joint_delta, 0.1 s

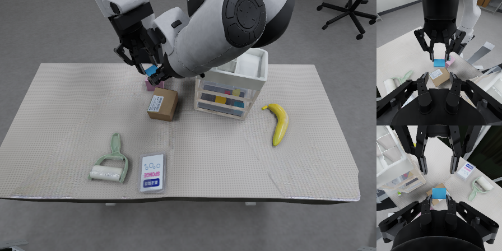R joints 39 -31 -33 -164 -4 158 -79, 410 -152 229, 30 29 -91, 69 -72 0, 39. L joints -14 18 -11 -104 -33 104 79, 467 -97 255, -44 -44 -78, -71 71 1, 58. Camera 841 -27 659, -45 0 -89, 0 100 0

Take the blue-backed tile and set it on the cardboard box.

R512514493513501496496462 L499495499494498504501501
